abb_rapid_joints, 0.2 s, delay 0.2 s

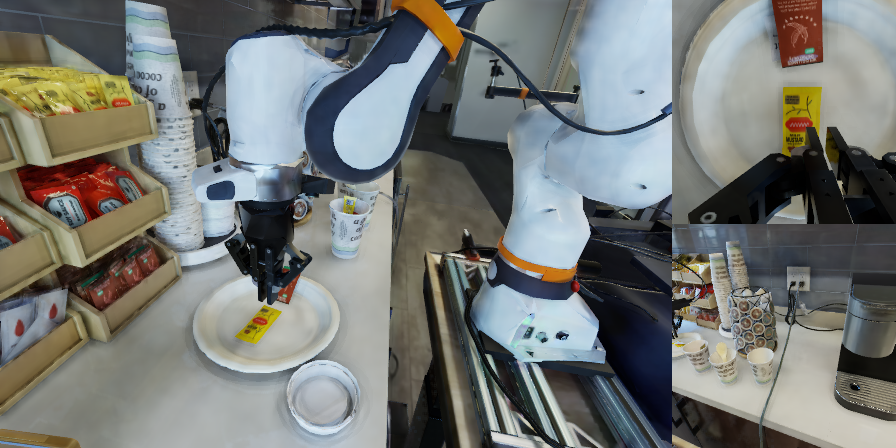R joints 15 1 3 -148 0 149 -59, 418 142 62, -1 1 -100, -98 22 1, 12. Camera 282 516 393, 10 -88 -46, -98 -16 9
MoveAbsJ [15.1,0.6,3.3,-148.4,-0.3,149.3,-59.2], vmax, fine, tool0;
g_MoveTo 11.8;

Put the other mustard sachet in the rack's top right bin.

MoveAbsJ [14.9,6.8,2.7,-145.4,1.0,151.1,-61.9], vmax, fine, tool0;
g_MoveTo 45.6;
